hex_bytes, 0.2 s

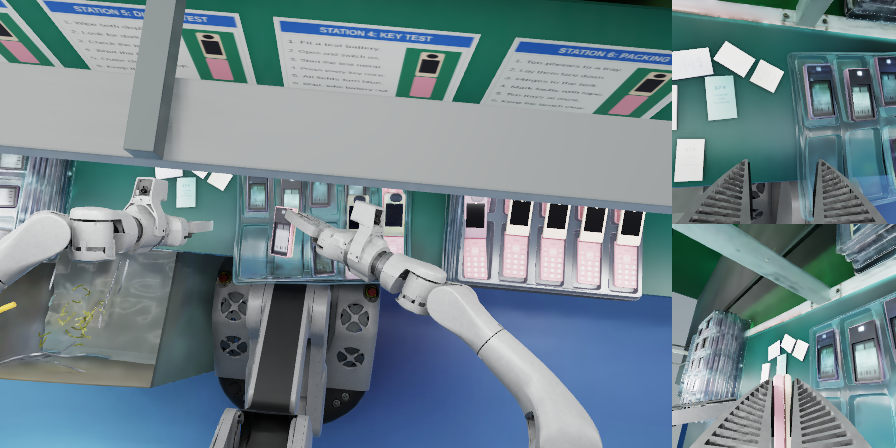R -92 1128 192, -72 51 46, 60 80 5, 16. L -315 1164 178, 22 96 18, 97 -21 -9, 61. Camera 1328, 0 99 15, 100 0 0

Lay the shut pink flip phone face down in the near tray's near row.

800800800800800800FFF7E096E7AC75C8A78087B8
